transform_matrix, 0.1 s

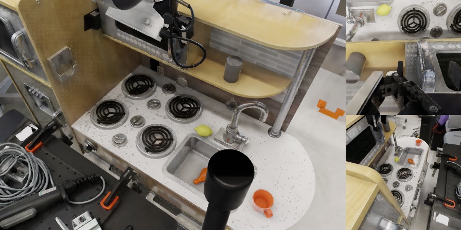R 648 -32 355, 30 1 -95, 0 100 1, 67. Camera 153 -405 812, 51 38 -77, 60 -80 0
matrix: -0.952 -0.002 0.305 0.648 0.000 1.000 0.007 -0.032 -0.305 0.007 -0.952 0.355; gripper: 0.067

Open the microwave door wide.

matrix: -0.960 -0.009 0.281 0.646 -0.009 1.000 0.002 -0.029 -0.281 -0.001 -0.960 0.352
